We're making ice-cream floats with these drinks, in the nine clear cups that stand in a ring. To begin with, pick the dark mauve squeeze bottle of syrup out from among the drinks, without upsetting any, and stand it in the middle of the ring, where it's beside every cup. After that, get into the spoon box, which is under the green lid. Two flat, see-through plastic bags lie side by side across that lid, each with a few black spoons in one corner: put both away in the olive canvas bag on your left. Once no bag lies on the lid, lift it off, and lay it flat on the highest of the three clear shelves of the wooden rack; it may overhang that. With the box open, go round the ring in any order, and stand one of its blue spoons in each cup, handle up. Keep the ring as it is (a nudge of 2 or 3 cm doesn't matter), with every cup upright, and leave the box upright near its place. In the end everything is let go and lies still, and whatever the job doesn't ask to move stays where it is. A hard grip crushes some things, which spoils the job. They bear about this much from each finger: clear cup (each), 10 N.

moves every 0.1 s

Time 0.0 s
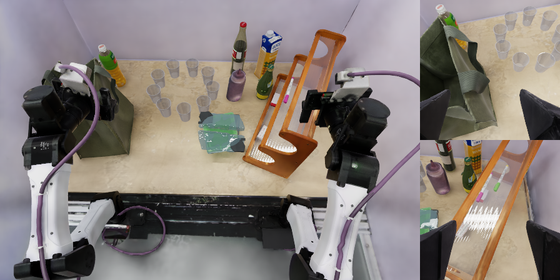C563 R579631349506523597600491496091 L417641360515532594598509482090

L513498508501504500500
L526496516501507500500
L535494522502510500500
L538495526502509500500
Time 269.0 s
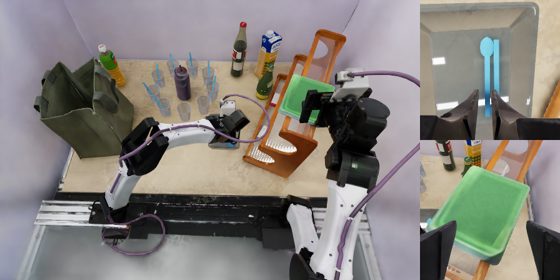C563 R579631349506523597600491496091 L519717369514577562599487494016

L503504502
L503501502
L503501502
L503501503
L503500502
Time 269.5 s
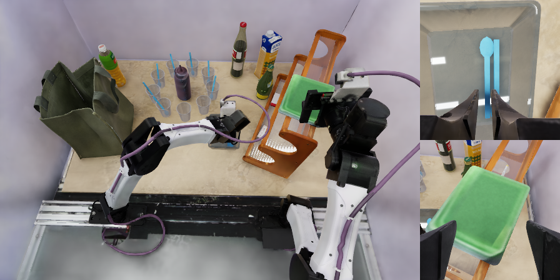C563 R579631349506523597600491496091 L519718369514577562599487494016

L502500502
hold
hold
hold
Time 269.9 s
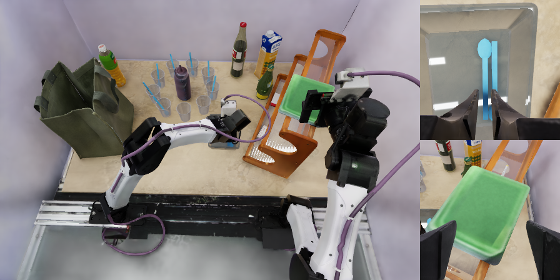C563 R579631349506523597600491496091 L520718369514577562599487494016

hold
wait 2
L500503500
L499505499499500501500
L499507499
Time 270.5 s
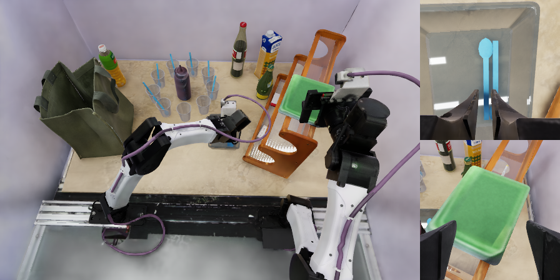C563 R579631349506523597600491496091 L520718369513578561599488494016

L499507499
L499505500
L500502500
L500502500
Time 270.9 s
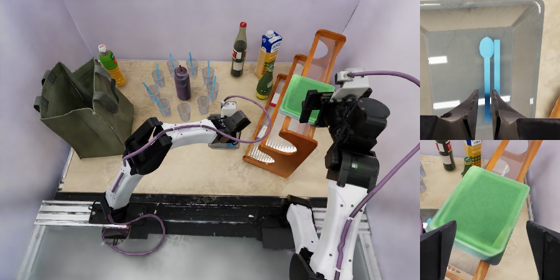C563 R579631349506523597600491496091 L519719369513578561599488494016

L500502500
L500502500
L500502500
hold
L500502500
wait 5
L499502499
L499502499
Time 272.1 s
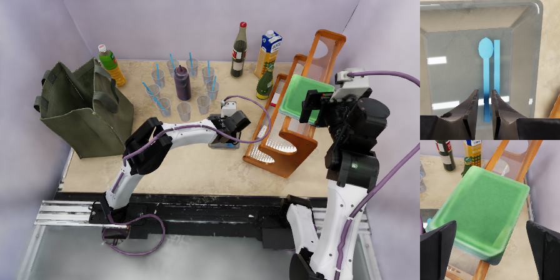C563 R579631349506523597600491496091 L520719369513578561599488494016

L499502499
L498502499499500501494
L498502499499500501494
L498502499499500501492
L498501499499500501494
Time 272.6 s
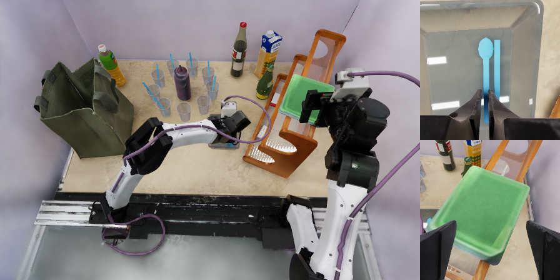C563 R579631349506523597600491496091 L520720369513578561599488494007

L498501499499500501495
L499500499
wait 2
L499489498501500499504
L498478498502500497500
L498463498504500494500
L498449498505500492500
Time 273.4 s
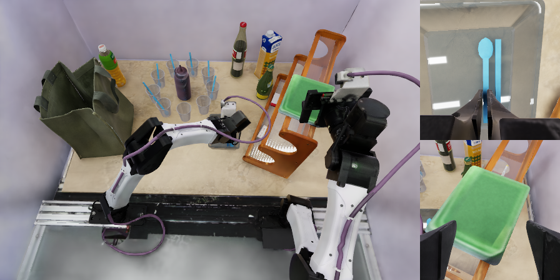C563 R579631349506523597600491496091 L519719369513578561599488494005

L498442498506500491500
L502438501507500489500
L502451501506500490500
L501468500504500493500
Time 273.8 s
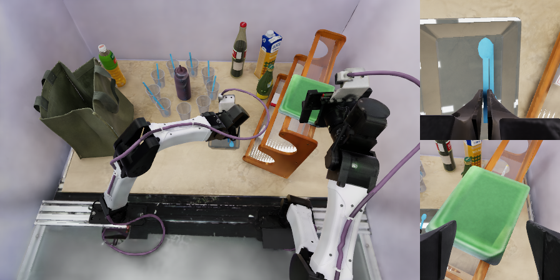C563 R579631349506523597600491496091 L519707369518574564598482493005

L500480499503500496500
L500484499502500496500
L500483499502500496500
L500483499502500496500
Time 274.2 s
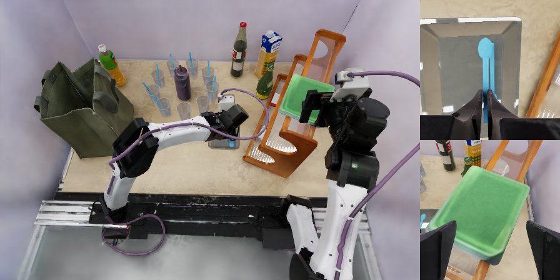C563 R579631349506523597600491496091 L519707369518575564598482494005

L501483500502500496500
L503483501502500496500
L503487501502500497500
L503495501
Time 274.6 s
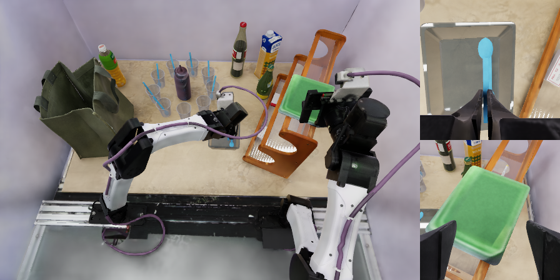C563 R579631349506523597600491496091 L519703369520573566598479493005

L502501501
L502503501
L502502501
L502502501
L502502501
L502502501
L502502501
L502502501
L502502501
L502502501
L497493500500506506500
L493484500500511511500
L487479501499516517500
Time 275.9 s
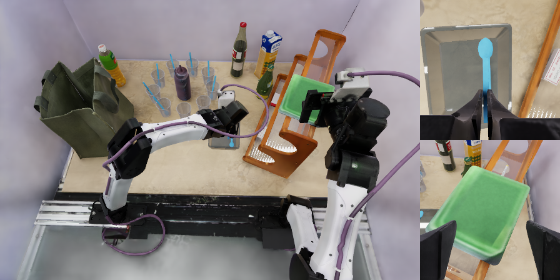C563 R579631349506523597600491496091 L519700369521572566598482489005

L481478501498519521500
L473484500497520525500
L466491500496519527500
L460496502495519529500
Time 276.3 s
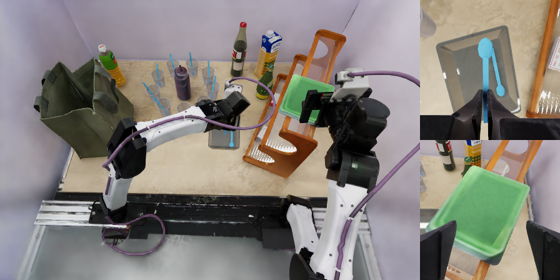C563 R579631349506523597600491496091 L516692370520575563596498472005

L459497503495519529500
L459498504494519529500
L458500505494519529500
L457501506493519529500
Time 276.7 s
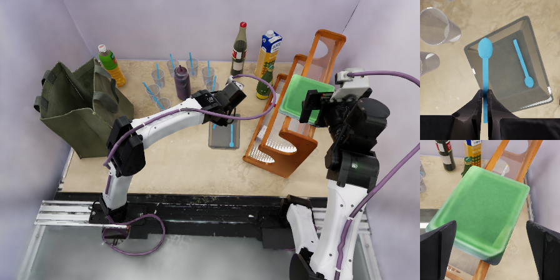C563 R579631349506523597600491496091 L507689373513579559589518457005

L456501506492518530500
L456498507492518529500
L455496508492519529500
L453496507492519529500
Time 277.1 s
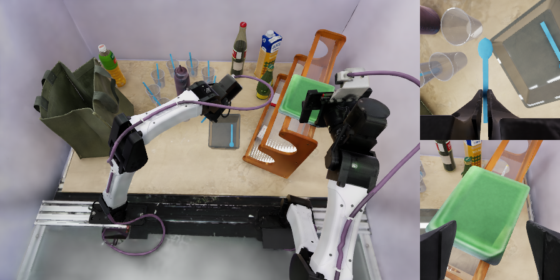C563 R579631349506523597600491496091 L498687376504583555575534443005

L452494508492519530500
L453493509492518529500
L453491510492518530500
L453491509492518530500
